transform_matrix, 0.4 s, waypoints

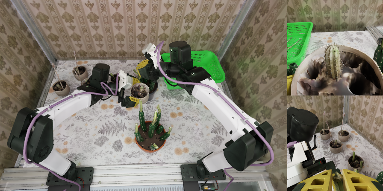R 355 -16 348, 41 85 -34, 90 -44 -3, 11. L 309 -11 234, -1 -97 -24, -100 1 -1, 83. Camera -91 -12 840, 54 -3 -84, -3 -100 2
right matrix: 0.176 0.897 0.405 0.355 0.292 -0.441 0.849 -0.016 0.940 -0.031 -0.340 0.348; gripper: 0.011
left matrix: -0.012 -1.000 -0.011 0.309 -0.242 0.014 -0.970 -0.011 0.970 -0.009 -0.243 0.234; gripper: 0.083

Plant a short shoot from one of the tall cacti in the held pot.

right matrix: 0.115 0.916 0.385 0.334 0.275 -0.402 0.873 -0.022 0.955 0.006 -0.298 0.341; gripper: 0.006
left matrix: -0.013 -1.000 -0.011 0.309 -0.242 0.013 -0.970 -0.011 0.970 -0.010 -0.242 0.234; gripper: 0.072
